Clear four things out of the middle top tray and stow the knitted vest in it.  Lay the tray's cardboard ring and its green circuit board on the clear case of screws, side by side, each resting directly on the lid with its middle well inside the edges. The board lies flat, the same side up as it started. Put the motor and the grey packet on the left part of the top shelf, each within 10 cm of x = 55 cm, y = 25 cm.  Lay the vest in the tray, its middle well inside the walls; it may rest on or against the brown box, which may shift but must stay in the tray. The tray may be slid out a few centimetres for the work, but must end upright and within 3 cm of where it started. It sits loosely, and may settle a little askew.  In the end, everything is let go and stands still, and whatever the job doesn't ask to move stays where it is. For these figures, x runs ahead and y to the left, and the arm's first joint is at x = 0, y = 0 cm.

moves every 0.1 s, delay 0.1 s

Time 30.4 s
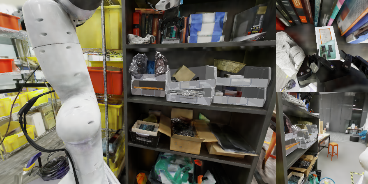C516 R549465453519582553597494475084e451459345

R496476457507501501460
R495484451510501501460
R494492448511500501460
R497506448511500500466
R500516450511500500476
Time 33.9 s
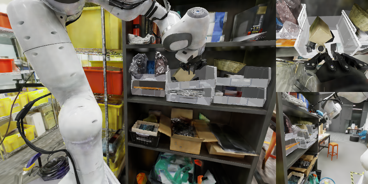C516 R575519425531568567594489468022e448458338

R500511503500499497500
R499509502501499497500
R499507500
R498505499
R498503498
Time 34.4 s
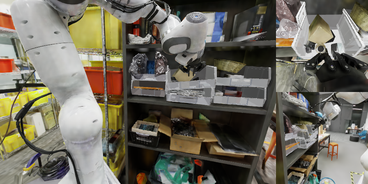C516 R576522427531567567594488468022e449458339

R497502498
R497502498
R497502498
R497501498
R497499498
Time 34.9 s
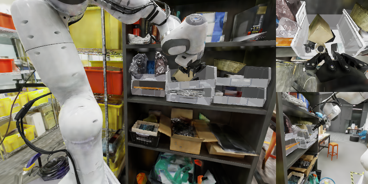C516 R576523427532566568594487468022e449458339

R498498498
R498497498
R499498498
R499499498
hold
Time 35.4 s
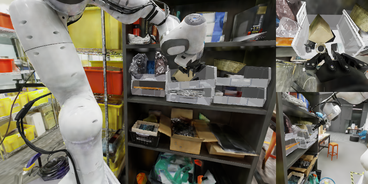C516 R576522426532566568594486468022e449458339

hold
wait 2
R502507509498500501500
R504514517
R507521524496501502500
R511524527496501502500
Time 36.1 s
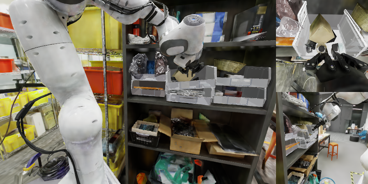C516 R574524429532567567594486469022e449458340

R514522525496502502500
R516519521497502502500
R516515518498502501500
R515513515
R513509513
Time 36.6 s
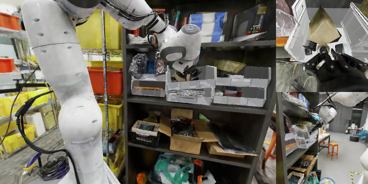C516 R576532434531570565594487469022e454459343

R511508512
R511507511
R510507511
R510508511
R510509511
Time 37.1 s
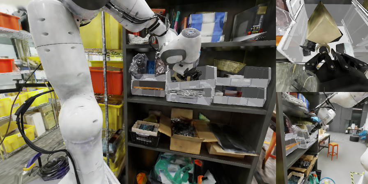C516 R577535435531570564594487469022e457459345

R510507511500500500478
R510504510500500499478
R509501509500500499480
R508502507500500499489
R506504506499500500492
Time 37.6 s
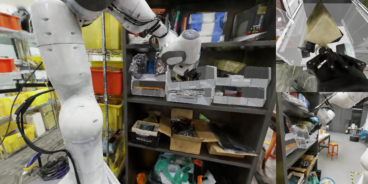C516 R578536436531570564594487468008e458459346

R506504506499500500492
R506504505499500500492
R505505504
R504505502
R503504501
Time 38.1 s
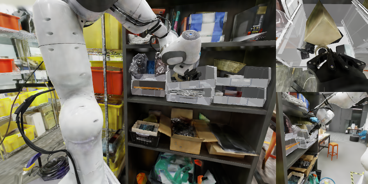C516 R579536437532570564594487468006e459459346

R503504501
R503504501
R503504501
R502504501
R502504500
R502503500
R502503500
R502503500
R502503500
R502503500
R502503500
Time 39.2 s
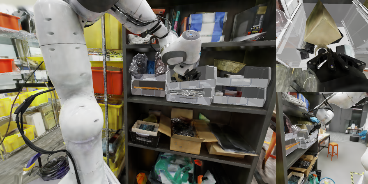C516 R579536438531570564594486469006e460459346

R502503500
R502503500
R501503500
R501503500
R501503500
R501503500
R500496498
R498488497
R496478495501500500494
R494469494
R491458493503500500494
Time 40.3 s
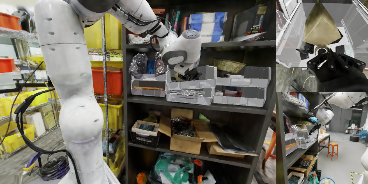C516 R580535438532571563594486468006e459459346

R486449493504499500494
R482442493505499500494
R479439492505498500494
R477439486505498502494
R475441481505498504494
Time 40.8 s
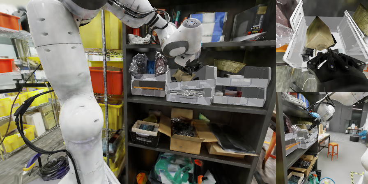C516 R579520438534568566593485467006e455459343

R474443469506498507494
R472444460506497509494
R469443456506497510494
R466441457506497510494
R461434468504498507494
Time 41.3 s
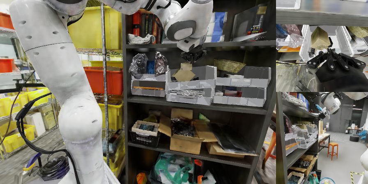C516 R575502426527566570595496468006e447458337

R457428479502498505494
R453422488500498503494
R460442493
R461442494
R461441497498499502494
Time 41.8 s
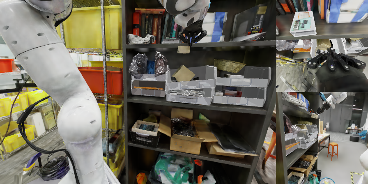C516 R567482422524565572595499469006e440459333

R459432500498499502494
R460429513497499502494
R462431525496499502494
R470445532496499502494
R479460534496499502494
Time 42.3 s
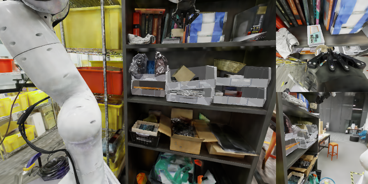C516 R555457429524567570595499469006e440459334

R487473530496499503494
R490480524497499503494
R491483515498499502494
R489483511
R486484507498499502494
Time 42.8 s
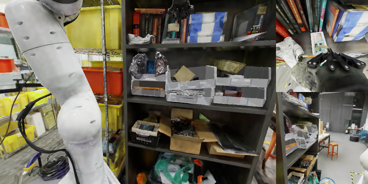C516 R556452440523569569595499469006e446458339

R484484506498499502494
R483485505
R484486505
R484487504
R484487504498499501494
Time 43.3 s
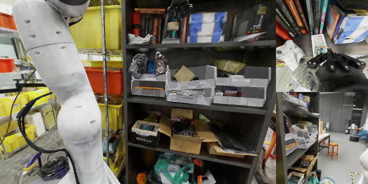C516 R555450443523570568595500468006e450458341

R484488503
R483489500
R484490498
R484491496
R484492496
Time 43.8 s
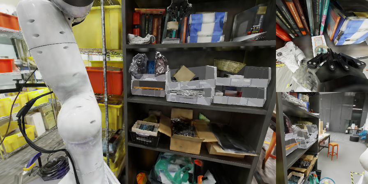C516 R556448445523570568595500468006e451458342

R483492495
R483493495
R485493495
R489495495
R493498495
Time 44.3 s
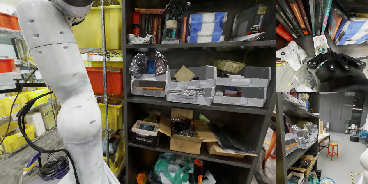C516 R552446445521571567595500470006e451458342

R497500496
R500502498
R501503500
R501504500
R501503501
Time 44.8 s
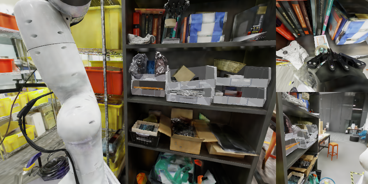C516 R551446444521571567595500469006e450458342

R500502501
hold
hold
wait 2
R503501511
R506504523
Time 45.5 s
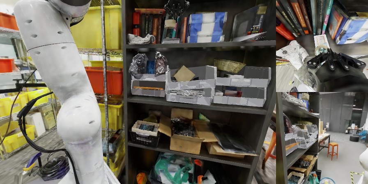C516 R551447444521571567595501469006e450458342

R510506536
R514509546
R515506542
R517504545
R518502547
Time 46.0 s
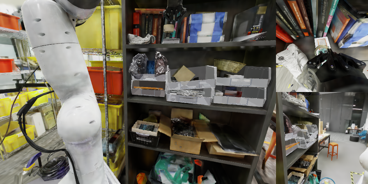C516 R552451456521572566595500469006e454459346

R517499541
R516501543
R516501541
R514500535
R513502529
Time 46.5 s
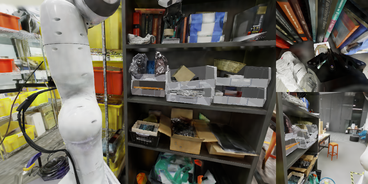C516 R556454468521572566595500469006e462460351

R512505524
R510503518
R508505515
R506505513
R506506512
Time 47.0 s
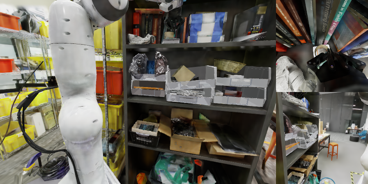C516 R558457473521572567595500470006e466461353

R505505510
R505507509
R504508508
R504510508
R503511508
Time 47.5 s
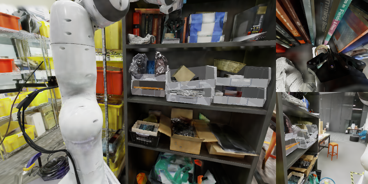C516 R558459474521571567595501469006e466461353

R503508507
R502505506
R502502505
R501501505500499499517
R501501505500499499517
